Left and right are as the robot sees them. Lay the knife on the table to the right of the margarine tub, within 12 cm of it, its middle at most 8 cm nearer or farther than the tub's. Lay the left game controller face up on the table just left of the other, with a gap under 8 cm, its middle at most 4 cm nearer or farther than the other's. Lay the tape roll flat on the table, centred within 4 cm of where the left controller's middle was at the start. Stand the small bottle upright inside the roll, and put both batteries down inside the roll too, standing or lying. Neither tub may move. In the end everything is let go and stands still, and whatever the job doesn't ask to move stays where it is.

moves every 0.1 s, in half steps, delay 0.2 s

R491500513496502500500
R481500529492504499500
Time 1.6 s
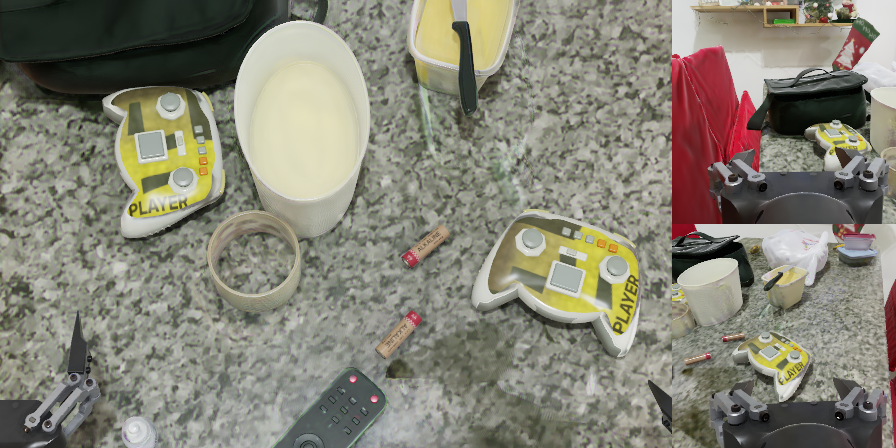C570 R572722302463557574590502544090e597681157 L437720310498524597600502501090e443698146

R468494541494504499493
R464494543494506499493e603474561
R462494545492506499491e660424582
R461508533488502495494e652422603
R459508539486504495491
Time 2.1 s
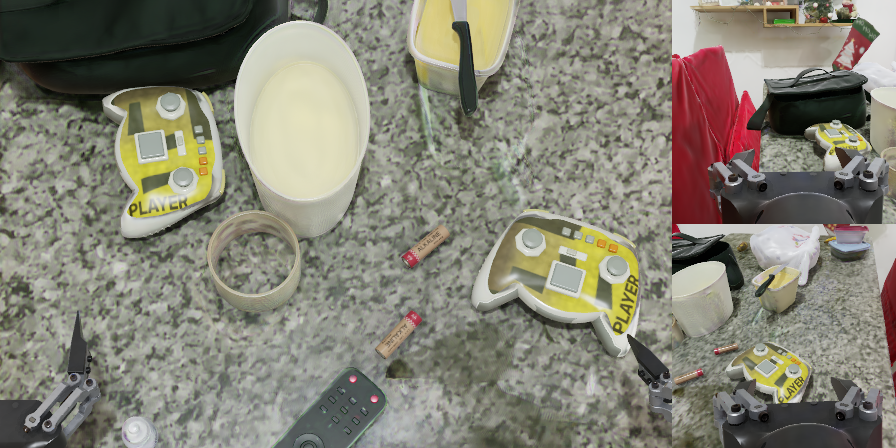C570 R567721311468561572593504537084e608682169 L437720310498524597600502501090e443698146

R456502550486506497493
R453496560488506497490e570480667
R456500562488510495493
R456500562488510495489
R452498562488508497492e499512648
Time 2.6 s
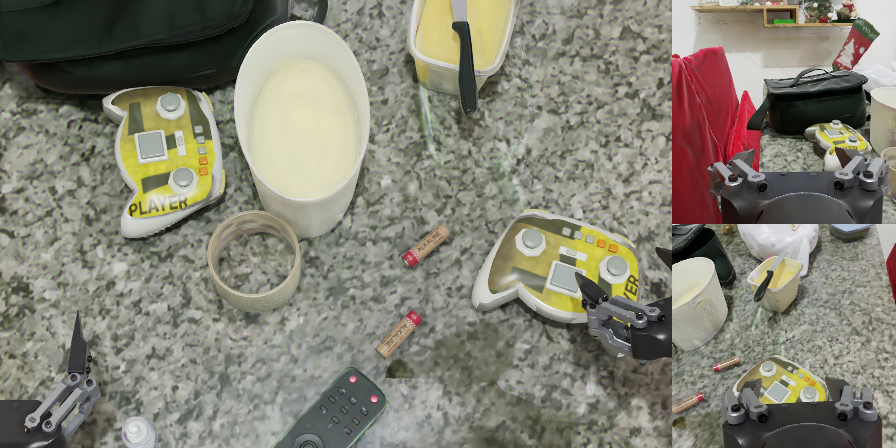C570 R557722323476571566595506529071e634672203 L437720310498524597600502501090e443698146

R456496568488510495489e481518647
R454496572490512495492
R441496583488514495486
R434498593484516495490e410538659
R437496607485518493484
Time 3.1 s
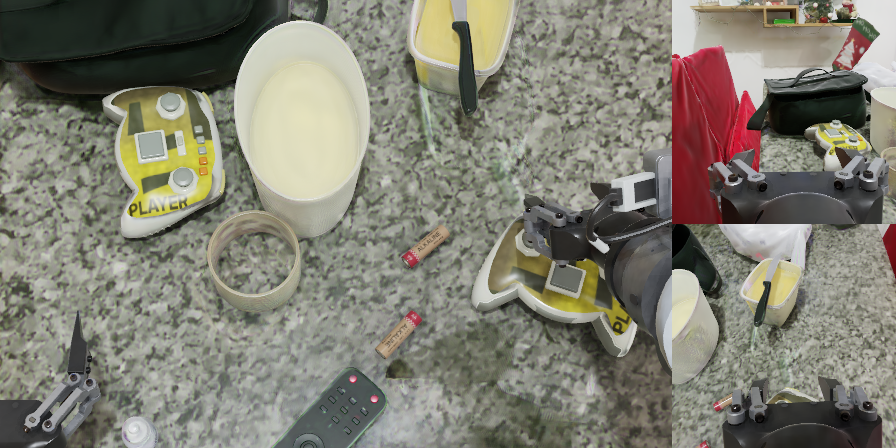C570 R546723339486579559598505518056e629679240 L437720310498524597600502501090e443698146

R438498609485520493489
R449502600488514495491e410486611
R464502591494508497500e445466584
R486504571
R490504551
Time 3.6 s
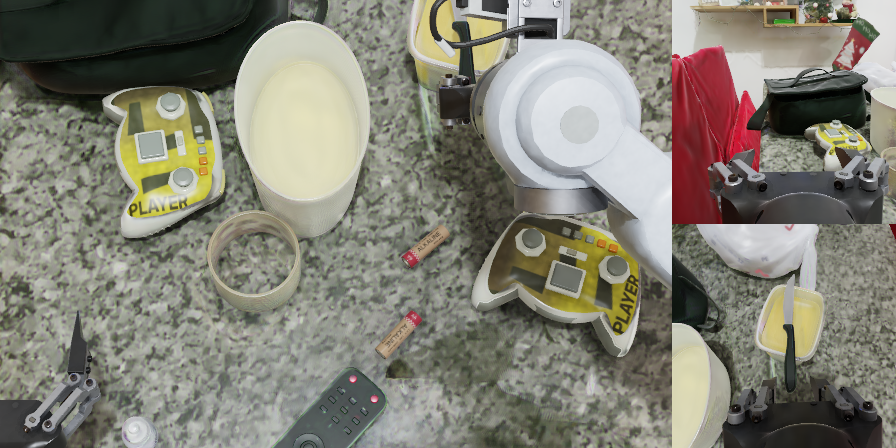C570 R531723364497587550600501504038e605684273 L437720310498524597600502501090e443698146

R498504526e498478518
R499500508e509478511
R504500500
hold
hold
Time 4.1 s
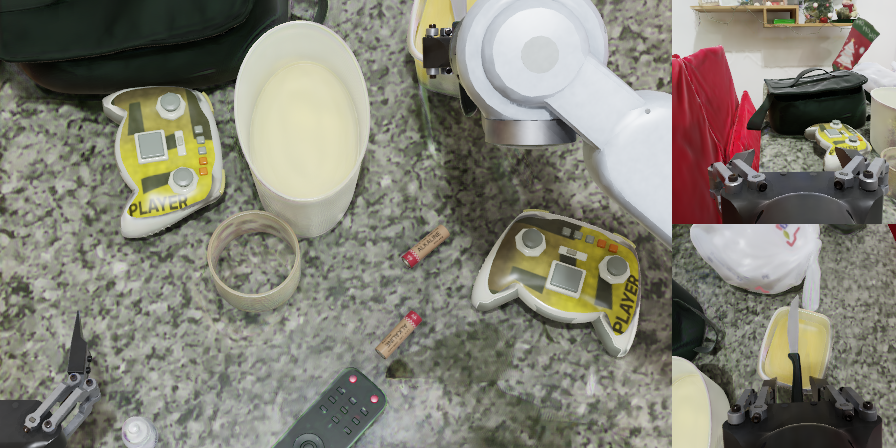C570 R529724373498587550600500502037e601680280 L437720310498524597600502501090e443698146

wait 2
R503512506
R505524512
R507532513e513478507
R503530510e515468511
R507516511
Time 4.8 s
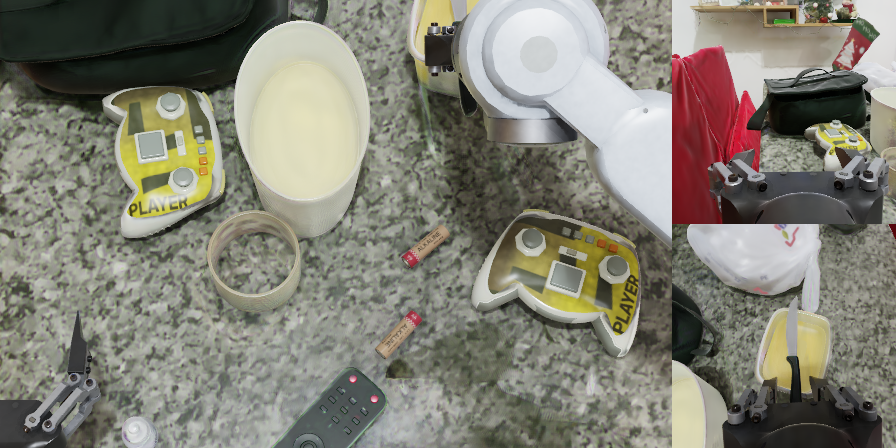C570 R529726374498587550600501502037e601679280 L437720310498524597600502501090e443698146

R503510508
R502506504500498500463e513470511
R500504502500498500463e517460513
R508500503500500498475
R500500500500500498486
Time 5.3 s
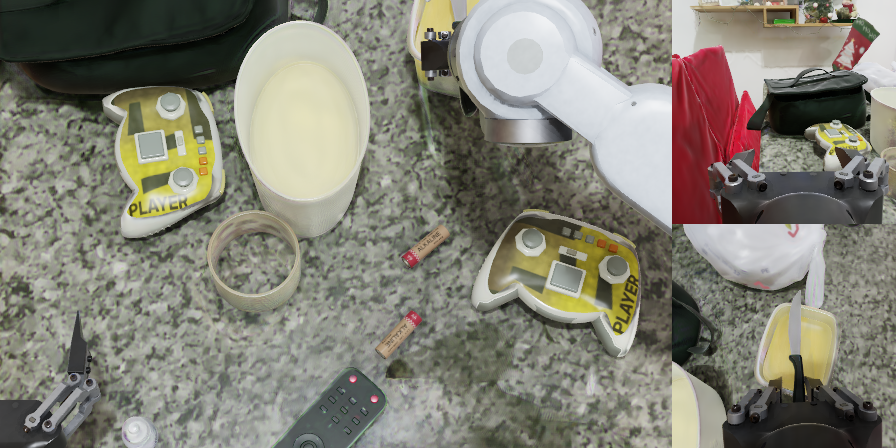C570 R529730376497587549600501503021e604673282 L437720310498524597600502501090e443698146

R502500502500500500486
R500500502500500500486
hold
R504480500
R504462500
